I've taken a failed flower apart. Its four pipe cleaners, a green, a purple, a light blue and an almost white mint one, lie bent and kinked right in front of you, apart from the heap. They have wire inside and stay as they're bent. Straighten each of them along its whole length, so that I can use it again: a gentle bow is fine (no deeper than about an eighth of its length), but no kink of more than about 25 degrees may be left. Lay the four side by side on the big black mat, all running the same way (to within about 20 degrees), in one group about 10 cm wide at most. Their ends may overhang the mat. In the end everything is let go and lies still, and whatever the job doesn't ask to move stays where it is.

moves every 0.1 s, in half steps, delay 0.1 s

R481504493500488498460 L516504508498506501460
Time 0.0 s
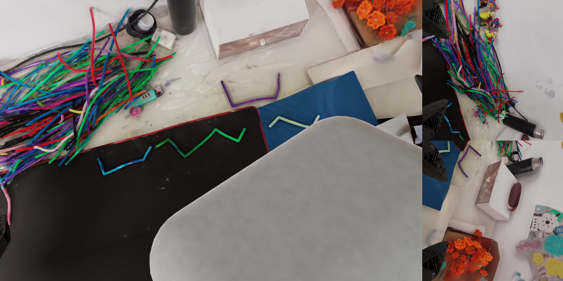C581 R600661316446559560575502566093e602640201 L393662248510559581600495492093e458640154

R464508489501476494460 L531508516495510503460
R431520478501458488460 L561516530492520506460
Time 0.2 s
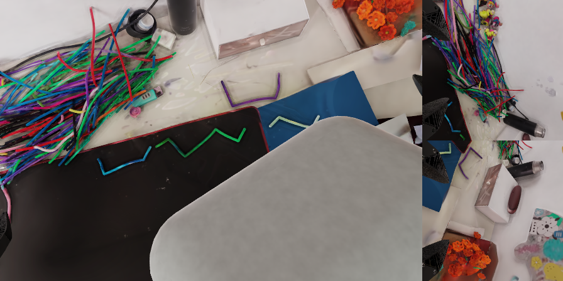C581 R598661315443559558572500570080e603640201 L395663249511559580599495490080e458640154

R408528471500442484460e564460500 L583524540490526508460e478468466
R392538462500432484474e579456516 L602532546487532509474e464464462
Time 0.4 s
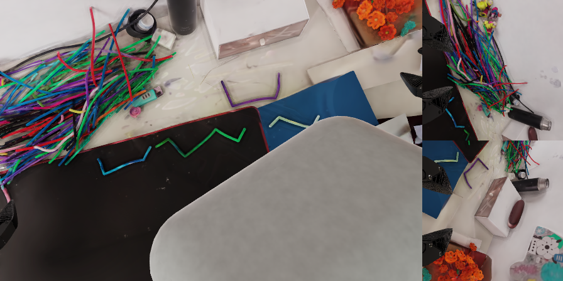C581 R590663313438561549559496581052e607637202 L401664253514562577599498483051e457639152

R389546458499428481483 L609540544483536508484
R385552457499426481493 L611544549485536509494
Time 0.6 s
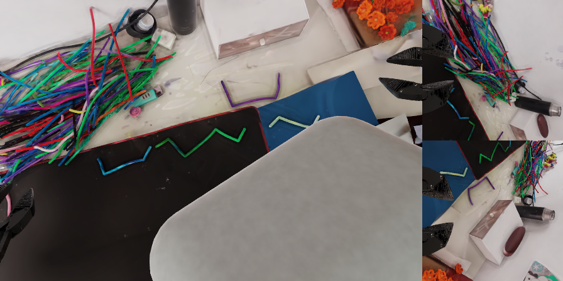C581 R579666310432565533537492593034e615633204 L411668257520566572596500473034e453635149

R384550460501426482500 L611546551485534509500
R382554462502426482500 L613552549486536507500
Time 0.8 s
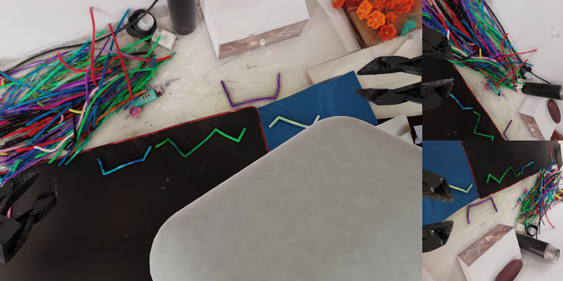C581 R568671305430570515511490599031e621631211 L421672262525571566592502462031e447634149

R382556462502424482500 L613552551486536507500
R382560460501424482500 L611556551485536509500
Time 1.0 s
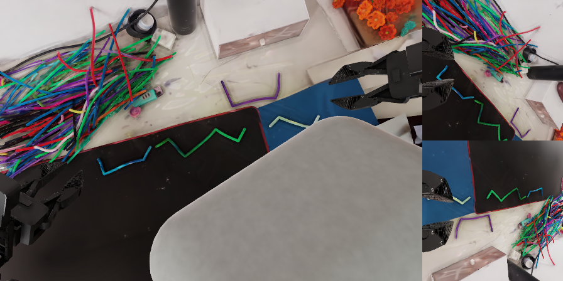C581 R556677302434575497484489598030e625630222 L431678267531575559587502451031e440634152

R384562462503424480500 L613558551487536509500
R385566465502426482500e464510660 L610564548487536509500
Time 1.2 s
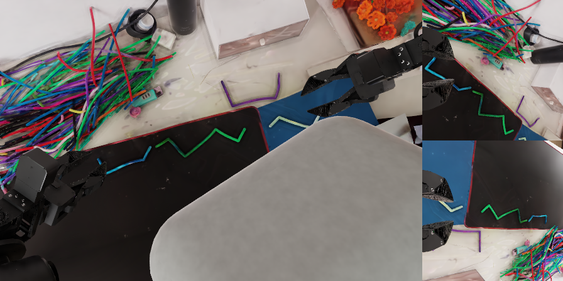C581 R544683298442579481458491590030e626631236 L441683272534579551581503442031e431635159

R389566468502428482500e427526649 L606566545486536507500
R402570473504434483500 L596568543488532507500
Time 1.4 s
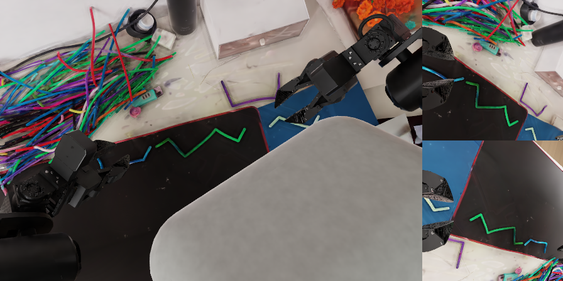C581 R533690294454583468436494577030e622633251 L452690277538582543573502432031e425637168

R403568475503440486500 L585570540490528508500
R434556483501460490500 L562558526492520506500
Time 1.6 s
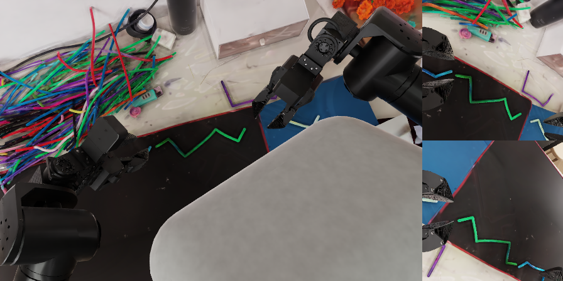C581 R524698291467586460420497560030e612636262 L461697281539585536566501425031e422640179

R459540492501476494500e452498552 L537544518495512503500
R486522499501490496500e488488532 L516522508
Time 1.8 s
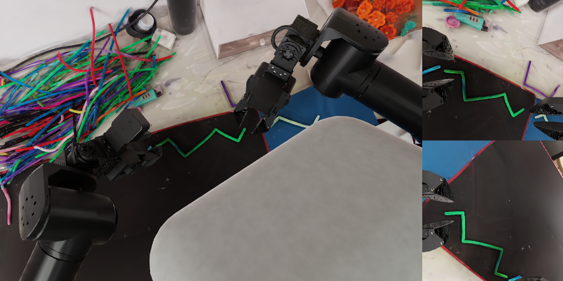C581 R517703289474586456413499549030e604639267 L466702283540586531561500421031e422642185

R498506501 L503506503
L500498502
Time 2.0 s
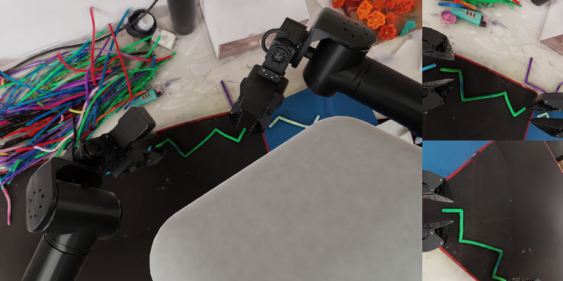C581 R516704289477587456412500547030e602638270 L467704283540586530560499420031e422642187

hold
hold
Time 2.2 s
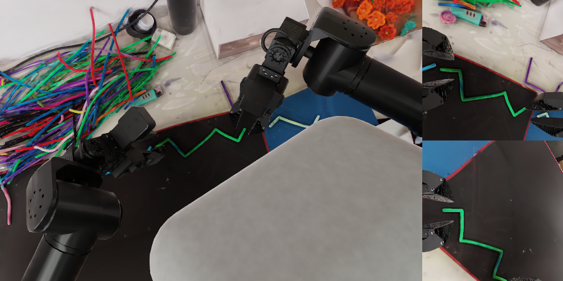C581 R516704289477587456412500547030e602638271 L467704284540586530560499420031e422642187

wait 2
R501510496 L499512504500502502500
R500522492 L499524504500506502500
R502534492 L498536500
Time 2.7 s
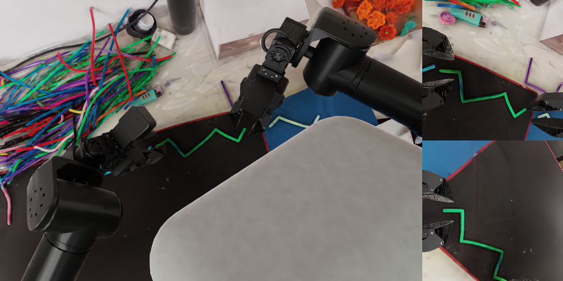C581 R516705289477587456412500547030e602638270 L467705284540587530559500419031e422642187

R502542490e500496506 L499542498
R500532494e501494511 L501536494
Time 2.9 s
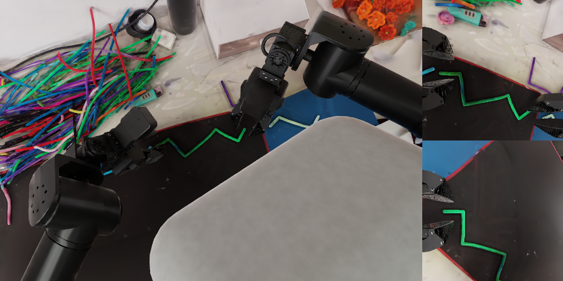C581 R517709288477587456412500547030e602638270 L467709285540587530558501419031e422642187

R502520499 L501524494
R500510502 L503514495
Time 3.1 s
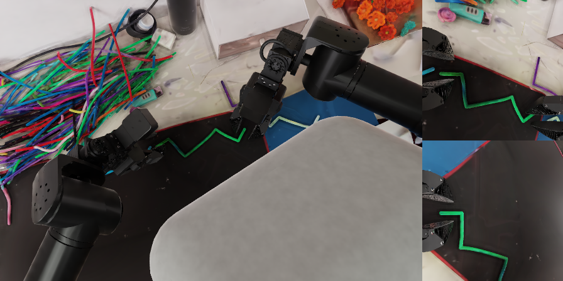C581 R517712287477587456412500547030e602637271 L467712285540587529558501419031e423643187

R500508500 L503512495
R498508500500502500470 L503510495498500500470
